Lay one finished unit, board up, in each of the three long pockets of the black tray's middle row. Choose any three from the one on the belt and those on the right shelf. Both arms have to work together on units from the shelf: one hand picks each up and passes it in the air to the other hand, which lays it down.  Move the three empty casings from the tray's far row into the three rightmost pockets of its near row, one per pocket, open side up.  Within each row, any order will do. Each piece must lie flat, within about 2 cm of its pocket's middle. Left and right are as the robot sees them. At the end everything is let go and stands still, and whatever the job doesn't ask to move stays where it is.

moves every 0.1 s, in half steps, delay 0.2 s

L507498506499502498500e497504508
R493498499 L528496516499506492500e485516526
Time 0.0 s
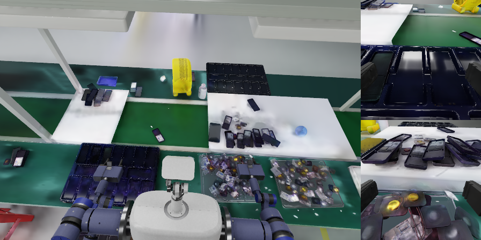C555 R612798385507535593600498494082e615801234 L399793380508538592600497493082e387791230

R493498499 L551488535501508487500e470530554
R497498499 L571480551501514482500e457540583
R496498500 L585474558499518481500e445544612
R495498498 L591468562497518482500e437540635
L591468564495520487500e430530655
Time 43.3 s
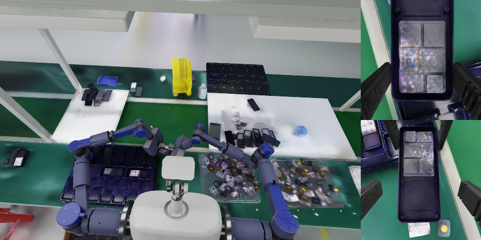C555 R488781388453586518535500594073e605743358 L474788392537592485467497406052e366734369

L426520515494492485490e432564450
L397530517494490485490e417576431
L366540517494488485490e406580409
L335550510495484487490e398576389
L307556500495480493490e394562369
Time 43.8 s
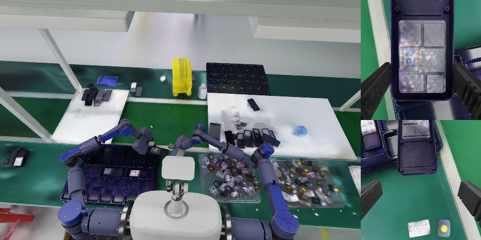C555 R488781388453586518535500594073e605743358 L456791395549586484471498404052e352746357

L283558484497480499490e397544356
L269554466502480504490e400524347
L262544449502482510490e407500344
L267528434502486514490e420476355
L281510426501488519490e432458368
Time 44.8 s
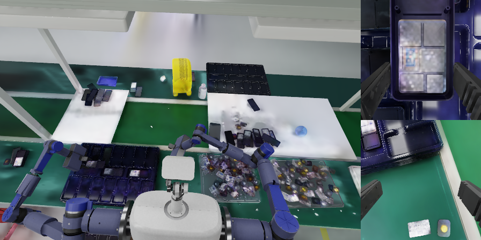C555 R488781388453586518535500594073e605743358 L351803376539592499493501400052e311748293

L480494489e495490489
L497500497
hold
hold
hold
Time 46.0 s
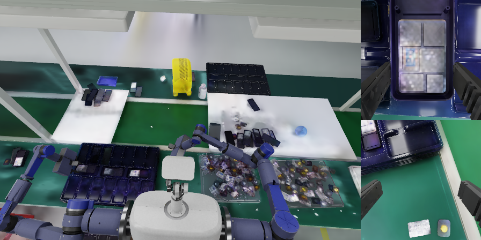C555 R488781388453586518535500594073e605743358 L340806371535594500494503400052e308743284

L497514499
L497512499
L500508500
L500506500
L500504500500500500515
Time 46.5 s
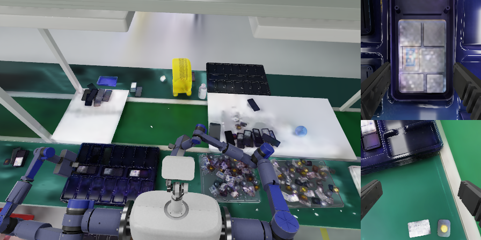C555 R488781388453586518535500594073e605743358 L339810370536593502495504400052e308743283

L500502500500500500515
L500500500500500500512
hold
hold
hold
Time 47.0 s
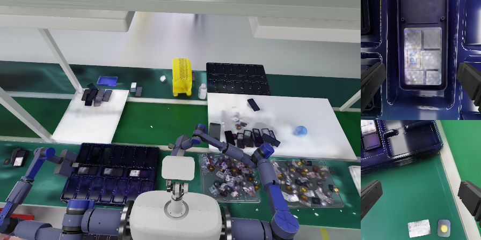C555 R488781388453586518535500594073e605743358 L339811371536593502495504400066e308743283

L500488500
L500476500
L498480501
L498478501500500500460
L500474500500500500460
L500476500500500500465
L500488500500500500482
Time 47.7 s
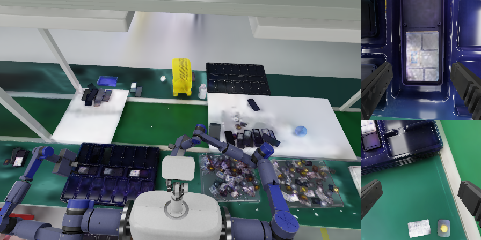C555 R488781388453586518535500594073e605743358 L339807370536593502495504400045e308742283

L500496500500500500492
hold
hold
hold
hold
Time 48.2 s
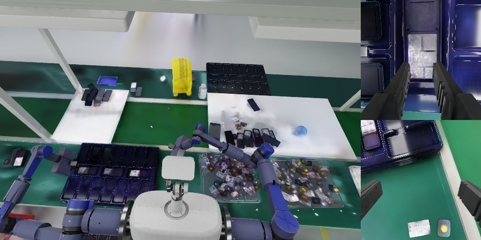C555 R488781388453586518535500594073e605743358 L339804370536593501495504400020e308742283

Le500500500
L501500502498496501500e501504502
L500504504497490503500e502508504
L500506506495486504500e504514505
L501506508493480505500e506518508
L503506512493476505500e506520510
L501508513492472506500e507524512
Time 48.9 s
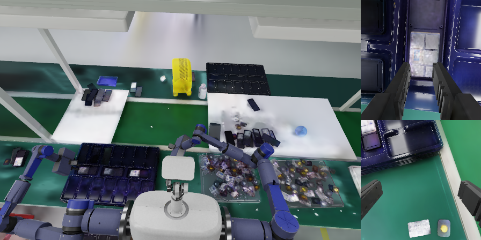C555 R488781388453586518535500594073e605743358 L339805371534594502504501400020e308743284

L502508514490468506500e511526515
L503508518492466508500e511528517
L504506520493464509500e513530516
L504506520492462508500e515530520
L503504523494458507500e516530522
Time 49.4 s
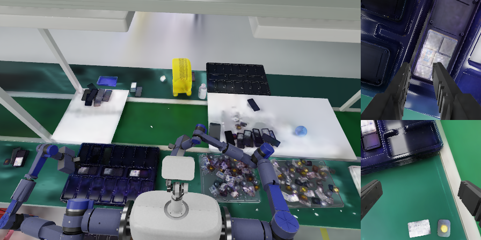C555 R488781388453586518535500594073e605743358 L339806375527596503533494406020e310749287

L504504524495456509500e516530522
L504502526495456509500e517530525
L505498528497456508500e518530527
L505496528499456507500e519528525
L505496528500456506500e519528525
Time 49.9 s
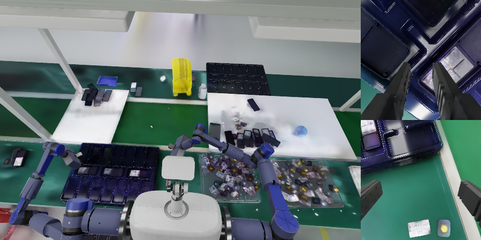C555 R488781388453586518535500594073e605743358 L339807381518598507569493427020e314757293

L505494528500456506500e519526525
L504492526500458504500e519524525
L504492526502460504500e518522523
L506492524503464503500e517520519
L507492521503466503500e516518517
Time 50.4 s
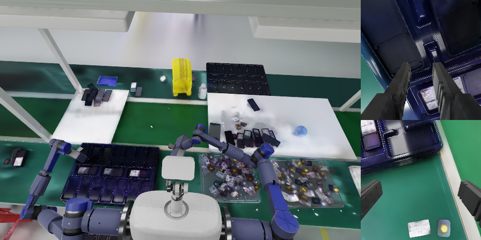C555 R488781388453586518535500594073e605743358 L340806388509599512592497461020e319764299

L504492520503470503500e513514516
L504492516503474503500e512512514
L504492514503478501500e511510511
L502494510502486499500e508508508
L502496506502492499500e504506505
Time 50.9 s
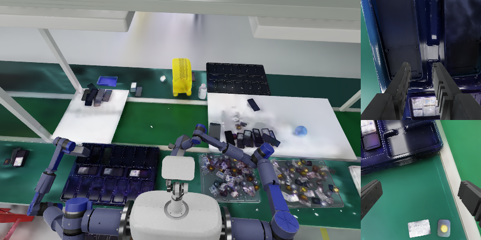C555 R488781388453586518535500594073e605743358 L341804393502599517599500489020e322767303

Le503502501
hold
hold
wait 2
L498512501492496501500
L498524501486494502500
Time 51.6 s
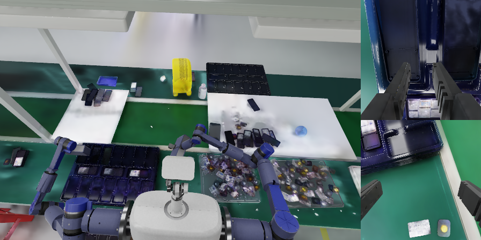C555 R488781388453586518535500594073e605743358 L341803394502598517600499494020e324768305

L499524503486496502500
L499524503485494500500
L499526503485494500500
L499522503485494500500
L501520502492496501500
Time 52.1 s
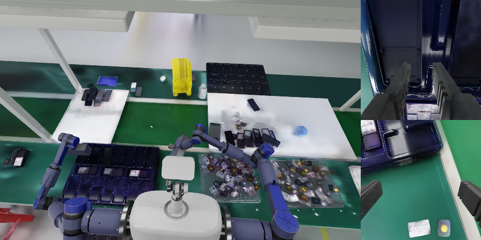C555 R488781388453586518535500594073e605743358 L341809394500600506600500499020e326769311

L501520502
L500516500
L500512500
L500510500
L500508500
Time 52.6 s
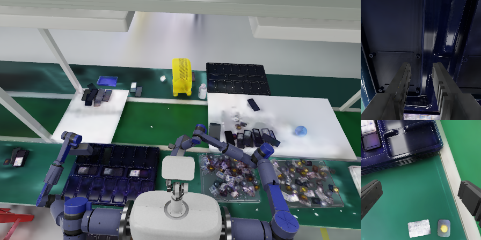C555 R488781388453586518535500594073e605743358 L340813395500600500600500501020e328770313

L500504500500500500481
L500500500500500500481
L500500500500500500493
hold
hold
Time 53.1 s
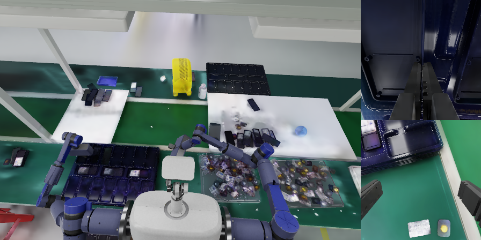C555 R488781388453586518535500594073e605743358 L340814395500600500600500501001e328770313

hold
L500488500
L502476499
L500472500
L500472500
L500472500
L501472502
L499470503
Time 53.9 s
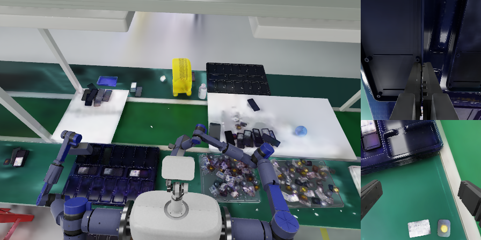C555 R488781388453586518535500594073e605743358 L341810394500600500600500501001e328769315

L500472500
L500484500
hold
hold
hold
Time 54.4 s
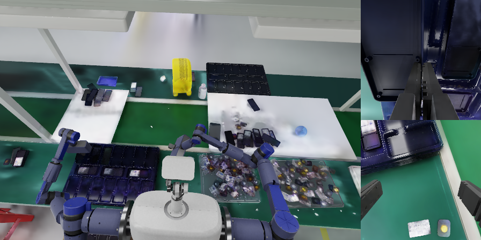C555 R488781388453586518535500594073e605743358 L341804394500600500600500501001e327767317

L506500500e500500500
L523498499e501500502
L549496497503502503500e504502505
L573496493504502505500e508502508
L593498485504502505500e509502511
L610500474e511502515
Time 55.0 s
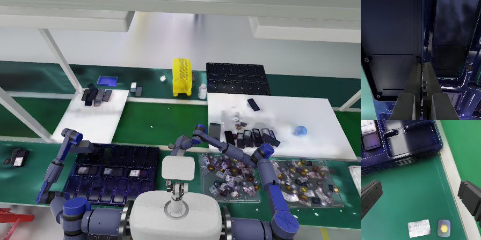C555 R488781388453586518535500594073e605743358 L348803394498600502600502501001e328767317

L622500460503502503500e513502516
L629502444503504503500e514504518
L630504427503506501500e516504517
L625506411502506499500e516504517
L618506397499506498500e517504519
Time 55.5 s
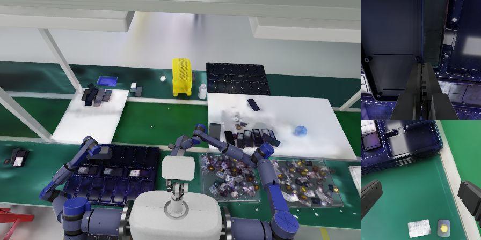C555 R488781388453586518535500594073e605743358 L379803383496600505600504501001e331768321

L605506387499506498500e517504519
L588504383498506496500e516504517
L570500382497506497500e515506515
L554498389495506498500e517506515
L539498401494506496500e514504512
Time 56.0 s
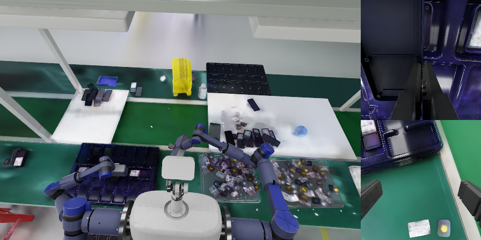C555 R488781388453586518535500594073e605743358 L407805355498600504600502498001e334769325

L526498418497504497500e509502507
L518498438497502499500e508502508
L509498464e504502505
L504498488e499500498
hold
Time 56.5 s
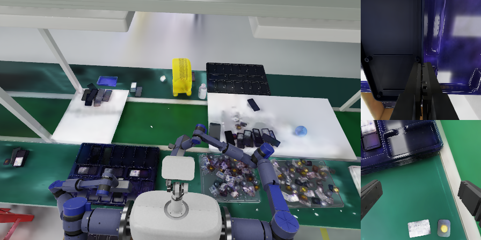C555 R488781388453586518535500594073e605743358 L415804333500600501600500495001e338770328

hold
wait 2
L497512497
L495522493
L494526490
L494526490
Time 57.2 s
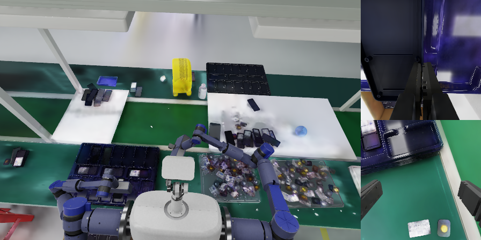C555 R488781388453586518535500594073e605743358 L415805332500600501600500495001e337770328

L494526490499502498500
L497518493
L498516496e502516480
L500520500e504520479
L499514498
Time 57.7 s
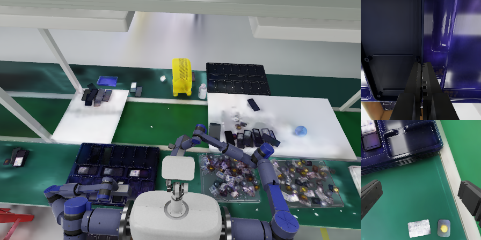C555 R488781388453586518535500594073e605743358 L414811330501600501600499494001e333770321

L499508498
L500508500
L501508502
L500506500e509514490
L496504500500500500514e505514487
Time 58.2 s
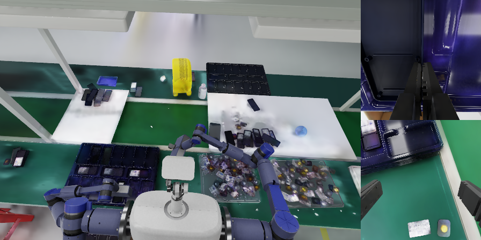C555 R488781388453586518535500594073e605743358 L414814330501600501600499494001e333772318

L493502499498500501509
L496488500
L500476500
L501476502
L501476502502500499509
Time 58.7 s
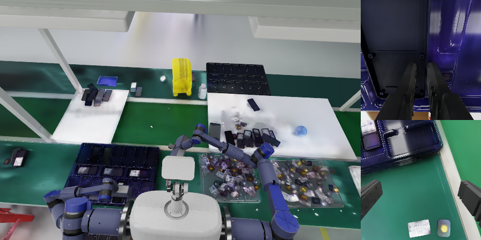C555 R488781388453586518535500594073e605743358 L413814330500600499600500494009e334774316

L501472502500500500509e516508517
L500480500e515506515
L503492501
hold
hold
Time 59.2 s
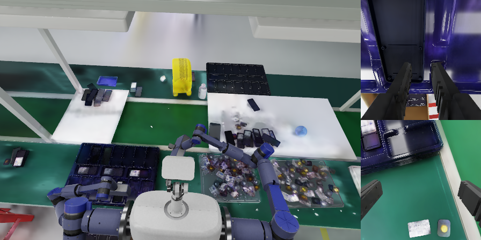C555 R488781388453586518535500594073e605743358 L413808330500600499600500494018e336774320

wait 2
L498500505e499500498
L494502522503500501500e496498495
L488504544e492496492
L480504567504500500500e486494488
L468504585506498500500e482494484
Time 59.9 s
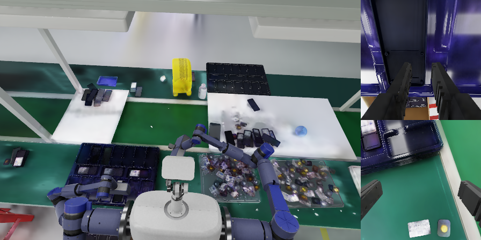C555 R488781388453586518535500594073e605743358 L412808333500600500600500493018e336774319

L454504599506498500500e481492480
L440502607506498500500e480492478
L425498611508498499500e480490478
L408494612508498499500e479490476
L395490606506496500500e480490478
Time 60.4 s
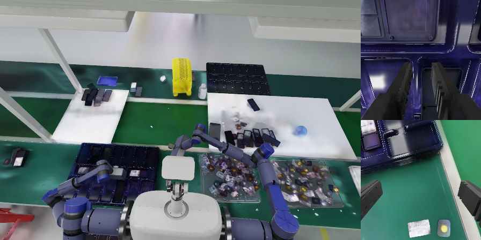C555 R488781388453586518535500594073e605743358 L401808358500600506600500493018e332772316

L386488597506496500500e481490480
L382488586508498499500e482490477
L380488571508498499500e484492476
L385488556506498500500e485492480
L397488543504500500500e488494486
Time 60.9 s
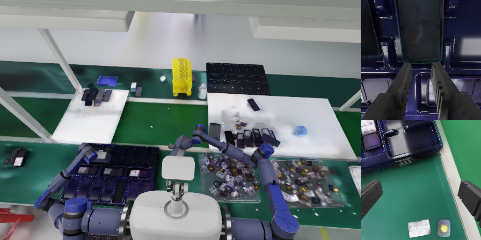C555 R488781388453586518535500594073e605743358 L372805384501599513600500493018e327770310

L413490532504500500500e490494487
L435494521e494496490
L462496512e497498493
L486498504e498500496
hold
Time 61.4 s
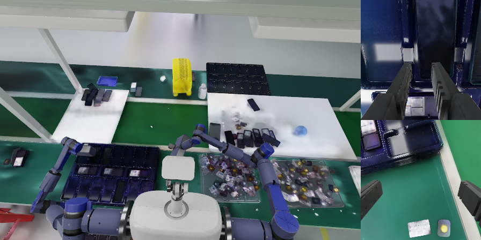C555 R488781388453586518535500594073e605743358 L350803393501599517600500493018e324769306

hold
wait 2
L501512502494496500500
L503524503487494499500
L505522502487494499500
L503522503485494500500
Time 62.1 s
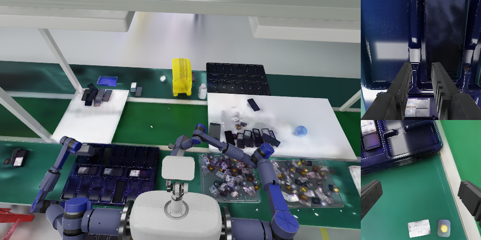C555 R488781388453586518535500594073e605743358 L348805393501599514600500495018e325769307

L504524505483492501500
L506520504486494502500
L503520503494498500500
L501520502
L499516498
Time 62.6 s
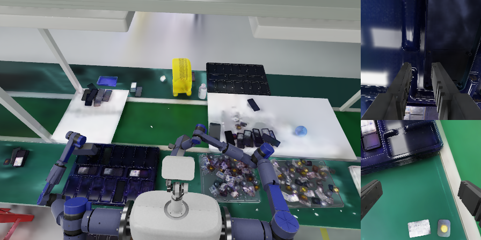C555 R488781388453586518535500594073e605743358 L349811394500600501600500501018e328770315

L499512498
L500510500
L500508500
L502504499500500500482
L500502500500500500482
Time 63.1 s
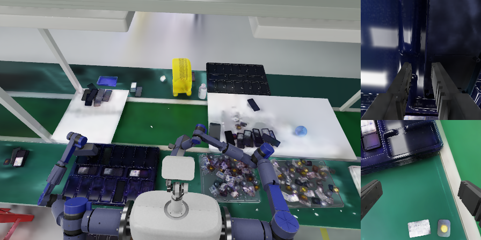C555 R488781388453586518535500594073e605743358 L349814394500600501600500502018e329770314

L500500500500500500494
hold
hold
hold
L500488500
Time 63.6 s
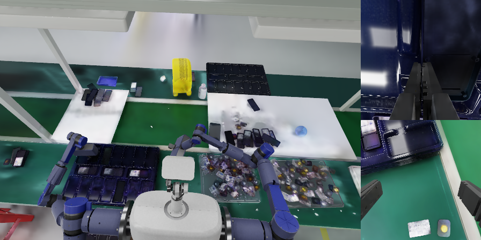C555 R488781388453586518535500594073e605743358 L349814394500600501600500501001e329770314

L500476500
L500472500
L500474500
L500474500
L500472500
L501470502
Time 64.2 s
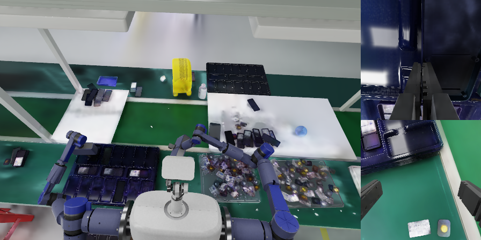C555 R488781388453586518535500594073e605743358 L349810394500600500600500501001e329769316

L501472502
L500484500
L498496501
hold
hold
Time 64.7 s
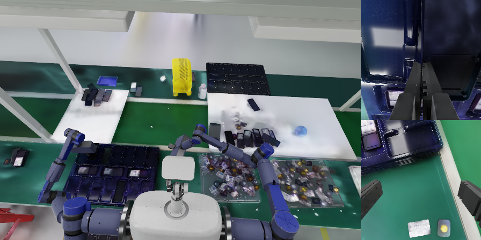C555 R488781388453586518535500594073e605743358 L349804394500600500600500501001e329768318

L506498500e501500502
L523498499e502500506
L545496499501500502500e506500510
L566496497503500503500e508500514
L585496491505502502500e511502517
L601496482e515502520
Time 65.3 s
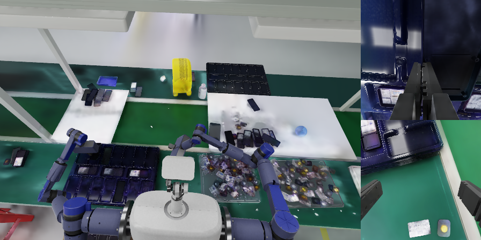C555 R488781388453586518535500594073e605743358 L355803394499600501600501502001e329768320

L614498472503502503500e517500525
L621498458505504502500e518500527
L624500444504504500500e520500526
L621502430502504499500e521500530
L615502418501506497500e523500529
